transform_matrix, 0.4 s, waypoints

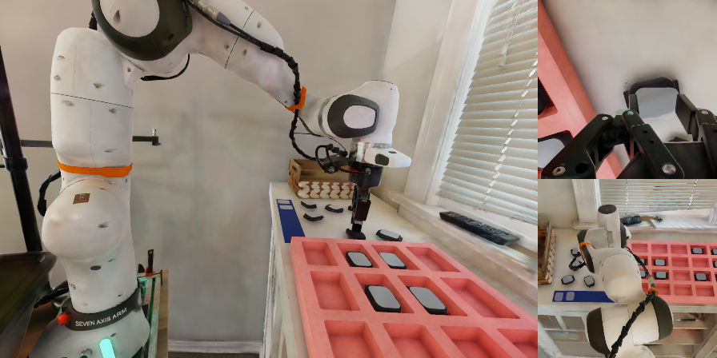R 579 -90 40, 1 0 -100, 65 76 1, 42. Camera 150 -474 286, 39 89 -26, 92 -38 7
matrix: -0.762 0.648 0.011 0.579 0.648 0.762 0.002 -0.090 -0.007 0.008 -1.000 0.040; gripper: 0.042

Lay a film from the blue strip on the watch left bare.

matrix: -0.877 0.481 -0.001 0.583 0.481 0.877 -0.006 -0.093 -0.002 -0.006 -1.000 0.033; gripper: 0.002
